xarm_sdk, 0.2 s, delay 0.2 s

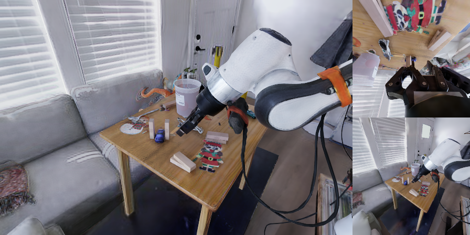R 585 177 93, 55 11 -83, -17 98 2, 46. Camera 339 587 433, 47 -71 -53, -83 -56 1
arm.set_servo_cartesian([585.0, 177.0, 93.5, 178.9, 34.3, -170.6])
arm.set_gripper_position(448)

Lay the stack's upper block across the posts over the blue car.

arm.set_servo_cartesian([551.0, 216.5, 96.7, 179.5, 20.3, -186.4])
